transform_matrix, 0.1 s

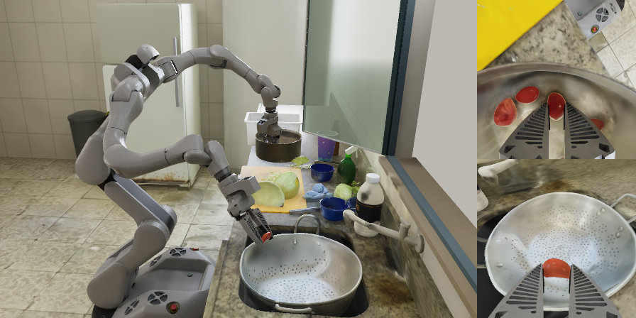R 559 -554 199, 58 -28 -77, -45 -89 -1, 49. L 549 349 177, 4 6 -100, -82 57 0, 28. Camera 604 -1763 920, -10 93 -34, 99 11 0
right matrix: 0.683 -0.450 0.576 0.559 -0.351 -0.893 -0.283 -0.554 0.641 -0.009 -0.767 0.199; gripper: 0.049
left matrix: -0.572 -0.819 0.041 0.549 -0.817 0.573 0.056 0.349 -0.069 -0.001 -0.998 0.177; gripper: 0.028

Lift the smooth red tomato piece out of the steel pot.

right matrix: 0.682 -0.451 0.576 0.559 -0.351 -0.892 -0.284 -0.555 0.642 -0.008 -0.767 0.199; gripper: 0.048
left matrix: -0.571 -0.820 0.041 0.549 -0.818 0.572 0.054 0.347 -0.068 -0.003 -0.998 0.177
